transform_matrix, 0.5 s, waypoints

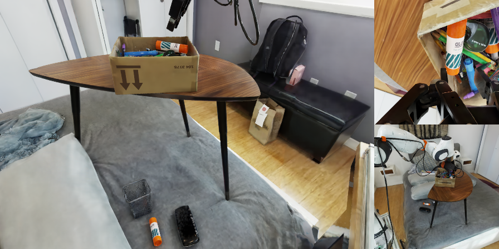R 728 32 150, 38 15 -91, -41 91 -2, 36. Camera 296 548 275, 46 -65 -60, -80 -60 2
matrix: -0.829 -0.409 0.381 0.728 -0.379 0.913 0.154 0.032 -0.411 -0.017 -0.911 0.150; gripper: 0.036

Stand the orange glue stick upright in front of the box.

matrix: -0.820 -0.417 0.393 0.716 -0.382 0.909 0.168 0.026 -0.427 -0.012 -0.904 0.083
